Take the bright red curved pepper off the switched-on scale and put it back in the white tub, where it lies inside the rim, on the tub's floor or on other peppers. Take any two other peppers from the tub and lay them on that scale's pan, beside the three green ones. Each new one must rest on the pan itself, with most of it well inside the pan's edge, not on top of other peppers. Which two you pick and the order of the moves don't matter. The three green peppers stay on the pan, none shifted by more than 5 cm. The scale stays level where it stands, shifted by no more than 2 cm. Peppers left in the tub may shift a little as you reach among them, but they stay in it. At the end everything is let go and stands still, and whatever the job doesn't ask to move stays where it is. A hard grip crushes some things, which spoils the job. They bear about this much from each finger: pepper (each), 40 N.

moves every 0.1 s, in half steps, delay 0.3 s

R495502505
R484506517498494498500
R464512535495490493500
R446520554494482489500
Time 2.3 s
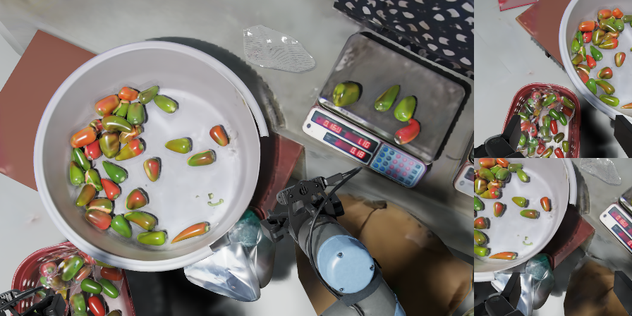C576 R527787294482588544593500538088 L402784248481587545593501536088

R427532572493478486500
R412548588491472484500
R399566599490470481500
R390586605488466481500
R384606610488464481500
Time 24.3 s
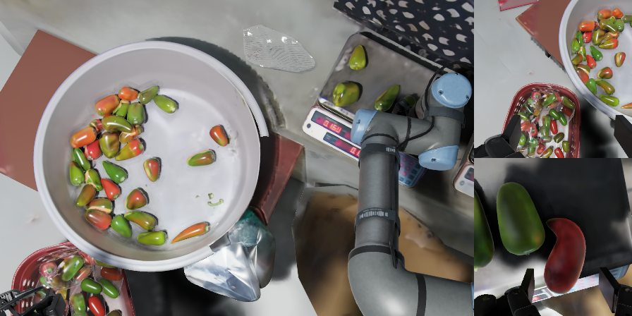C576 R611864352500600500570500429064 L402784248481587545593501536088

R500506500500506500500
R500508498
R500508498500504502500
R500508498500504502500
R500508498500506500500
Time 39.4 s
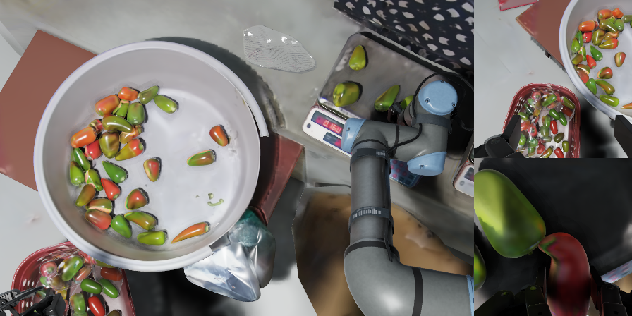C576 R606873351500600500552500415042 L402784248481587545593501536088

R445400490500490498490
R433408486502492500490
R418416481502492500490
R416420480500492500490
R412424479500490500490
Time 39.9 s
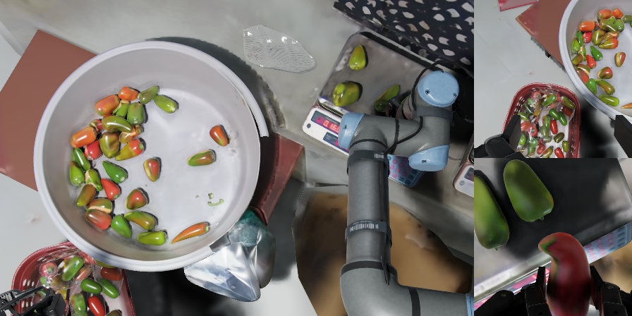C576 R598853349500600500557499418042 L402784248481587545593501536088

R412426479500492500490
R410426479502492500490
R408430478500492500490
R408428480502490500490
R408428480500492500490
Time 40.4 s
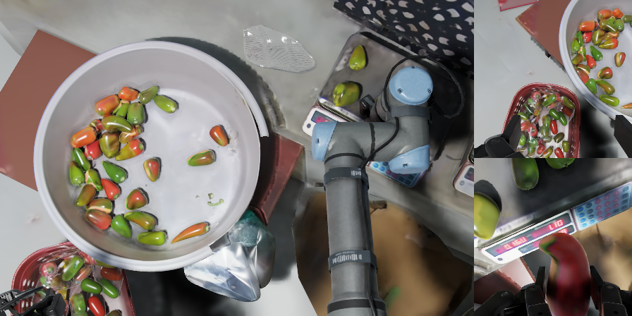C576 R578836344500600499562499421042 L402784248481587545593501536088

R408428478502492500490
R408430478500492500490
R407430478502490500490
R406430480500492500490
R439454487
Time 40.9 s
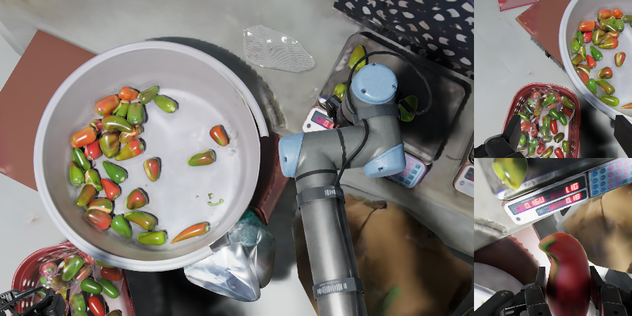C576 R555819339500600499568499426042 L402784248481587545593501536088

R475480495
hold
hold
hold
hold
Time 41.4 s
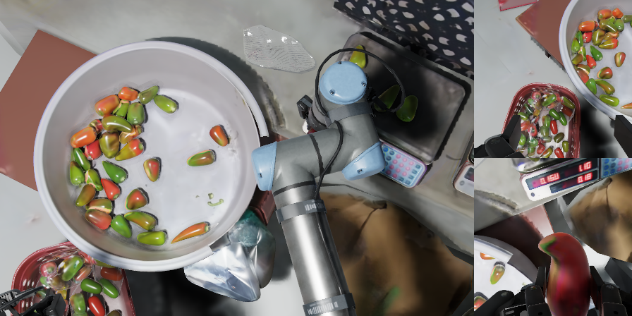C576 R546812336500600499570499428042 L402784248481587545593501536088

R486510507
R446544521500496500490
R388594537500494500490
R331646544500490500490
R287684530500490500490
R258710504500486500490
R340642491500492500490
R340646466500490500490
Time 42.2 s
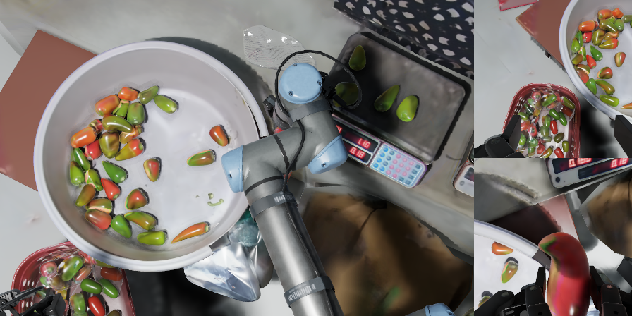C576 R519834344500600500573500432042 L402784248481587545593501536088

R327666439500490500490
R347646441498490498490
R370636427498492498490
R376636412500492500490
R352668378500490500490
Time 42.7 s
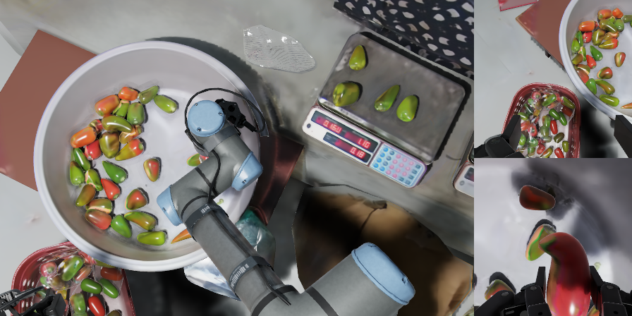C576 R476873334500600500579500438042 L402784248481587545593501536088

R399626399500492500490
R441578432
R478536471
R495510493
hold
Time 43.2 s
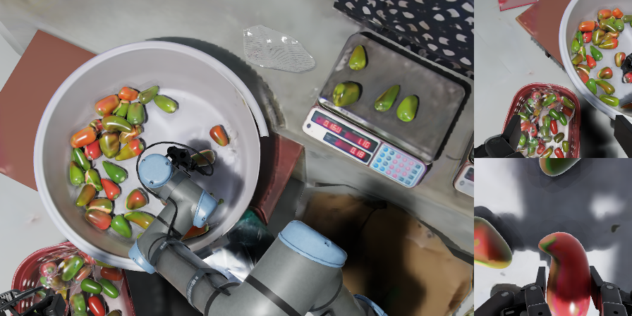C576 R453900315500600500582500443042 L402784248481587545593501536088

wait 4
R500502500
R500504500
R500506500
R500506500
R500506500
R500506498
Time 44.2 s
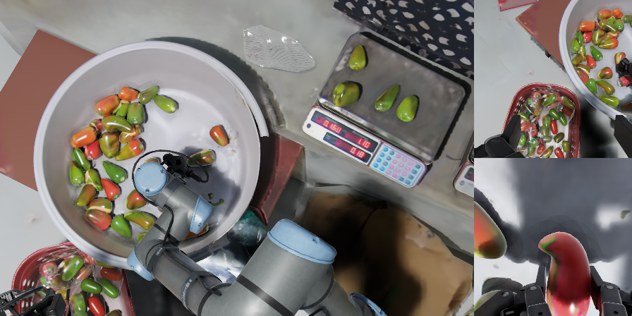C576 R452901314500600500582500443042 L402784248481587545593501536088

R500506498
R500506498
R500506500
R500504500
hold
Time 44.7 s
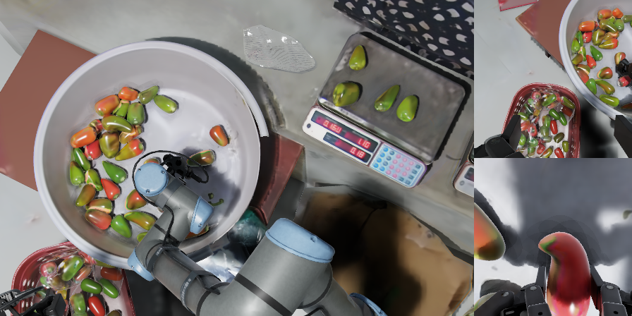C576 R452903314500600500582500443042 L402784248481587545593501536088

hold
hold
hold
R500498500500500500530
R500494500500500500530
R500490500500500500530
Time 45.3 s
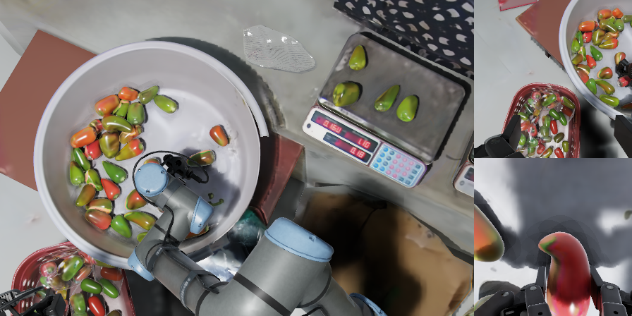C576 R452903314500600500582500443042 L402784248481587545593501536088

R500484500500500500522
R500474500500500500509
R500462502
R498448502500516500500
R498440502500532500500
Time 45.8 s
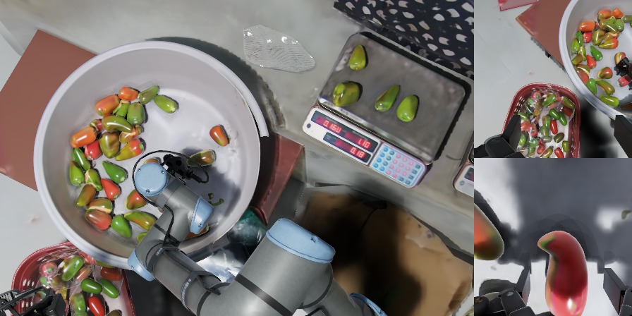C576 R452901313501600500582499443072 L402784248481587545593501536088

R498458502500528500500
R498480502500512502500
hold
hold
hold
